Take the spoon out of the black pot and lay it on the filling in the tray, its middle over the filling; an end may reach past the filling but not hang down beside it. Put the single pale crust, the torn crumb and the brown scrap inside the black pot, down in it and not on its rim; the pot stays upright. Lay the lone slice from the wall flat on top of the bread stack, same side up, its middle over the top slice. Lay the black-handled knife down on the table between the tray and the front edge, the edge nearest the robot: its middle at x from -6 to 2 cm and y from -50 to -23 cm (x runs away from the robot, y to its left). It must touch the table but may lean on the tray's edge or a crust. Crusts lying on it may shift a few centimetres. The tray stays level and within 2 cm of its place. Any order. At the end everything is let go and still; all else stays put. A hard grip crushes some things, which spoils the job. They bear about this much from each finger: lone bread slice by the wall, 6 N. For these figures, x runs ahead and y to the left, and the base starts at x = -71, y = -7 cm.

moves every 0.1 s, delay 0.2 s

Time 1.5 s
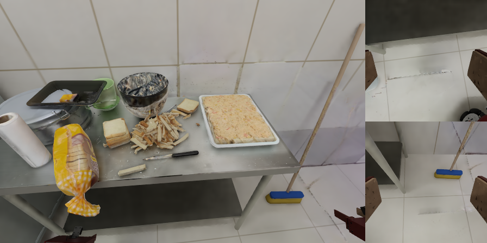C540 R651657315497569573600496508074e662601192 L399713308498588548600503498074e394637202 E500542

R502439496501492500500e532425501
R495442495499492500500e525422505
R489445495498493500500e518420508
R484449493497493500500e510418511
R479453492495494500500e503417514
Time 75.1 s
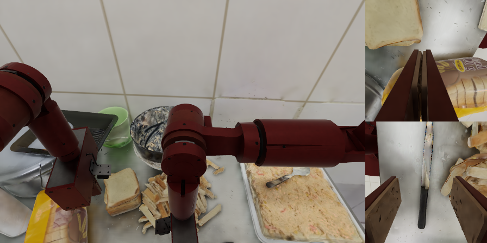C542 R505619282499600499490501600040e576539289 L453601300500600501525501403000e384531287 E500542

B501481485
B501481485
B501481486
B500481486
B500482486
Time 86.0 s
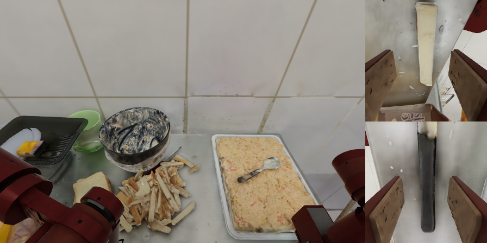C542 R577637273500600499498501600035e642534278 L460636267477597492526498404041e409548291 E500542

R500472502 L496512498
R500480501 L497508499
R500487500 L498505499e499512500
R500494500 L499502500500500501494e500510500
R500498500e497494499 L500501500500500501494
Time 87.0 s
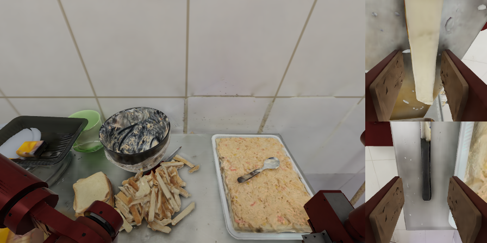C542 R578622273500600500498500600035e643521272 L457643266476597491527498404023e408555291 E500542

L500500500500500500490
L500500500500500500491
L500500500500500500491
L500500499500500500494
L500500500500500500495
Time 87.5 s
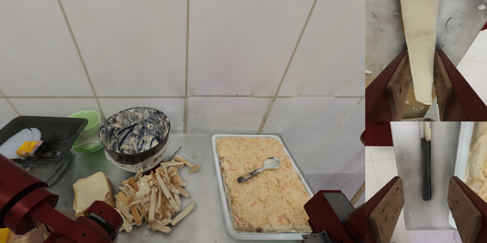C542 R578622273500600500498500600035e643521272 L457643266476597491527498404016e408555291 E500542

L500500500500500500504
hold
hold
hold
L502489502
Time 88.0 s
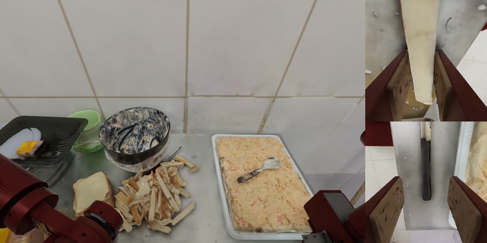C542 R578622273500600500498500600035e643521272 L457643266476597491527498404016e408554291 E500542

L505479503
L506470511500504499500
L506465518500507498500
L506460529501510497500
L506458538501514496500
L505457544501516495500
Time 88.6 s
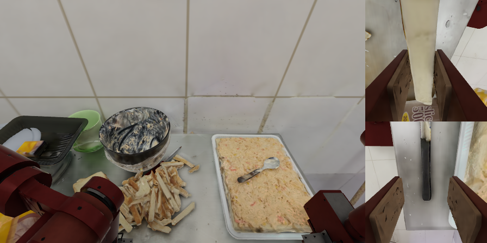C542 R578622273500600500498500600035e643521272 L460630272477597493518498402016e408547291 E500542

L504457546501518495500
L503457547502518495500
L503457547502518496500
L504458548502518496500
L504459548503518496500
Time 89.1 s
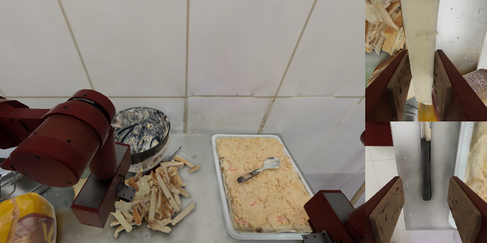C542 R578622273500600500498500600035e643521272 L462607295484599501484499401016e403537289 E500542

L504466550503519497500
L505473553504520497500
L505487556504522497500
L505498558505523497500
L505509557505521498500
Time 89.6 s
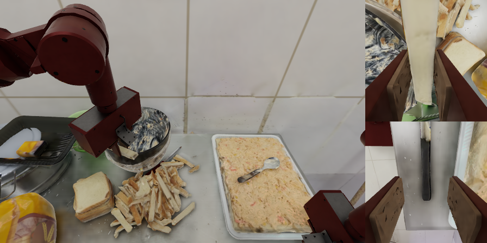C542 R578622273500600500498500600035e643521272 L464589326495599512444507417016e406533288 E500542

L505518555505520499500
L504529543504516499500
L503536532503511499500
L502545520502507500500
L501550510
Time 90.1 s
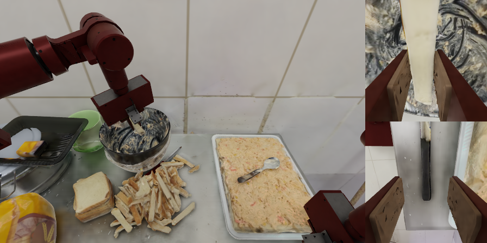C542 R578622273500600500498500600035e643521272 L466598350502598520422514440016e412539289 E500542

L500551504e499522503
L500550503e500521502
L500545502
L500541501
L500531501
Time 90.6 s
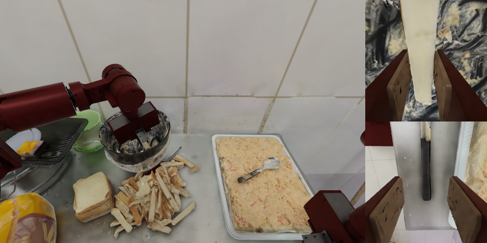C542 R578622273500600500498500600035e643521272 L467623355503598521419515444016e413552291 E500542

L500524500
L500515499
L500508500
L500503500500500500517
L500501500500500500517
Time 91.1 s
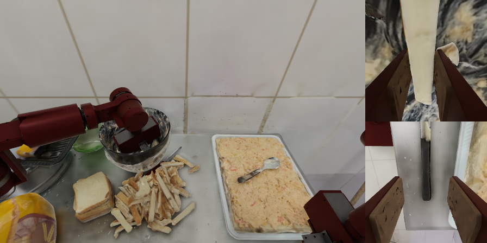C542 R578622273500600500498500600035e643521272 L467636355503598521419515444016e413559291 E500542

L500500500500500500506
hold
hold
hold
hold
